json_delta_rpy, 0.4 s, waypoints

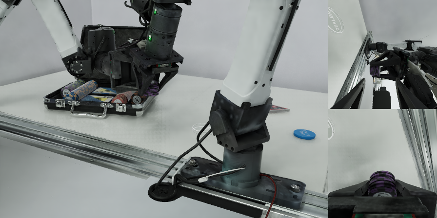R 127 -146 122, 14 31 -94, -91 42 0, 39. L 162 -97 139, -42 -91 -1, -4 1 100, 62. Camera -497 -514 318, 84 44 -32, 47 -88 1

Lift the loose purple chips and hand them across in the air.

{"right": {"position": {"x": 0.8, "y": 2.1, "z": -0.9}, "rotation": {"roll": 0.2, "pitch": 0.0, "yaw": 0.1}, "grip": 0.00}, "left": {"position": {"x": -11.9, "y": -8.1, "z": -17.0}, "rotation": {"roll": 0.5, "pitch": 1.8, "yaw": 0.0}, "grip": 0.66}}
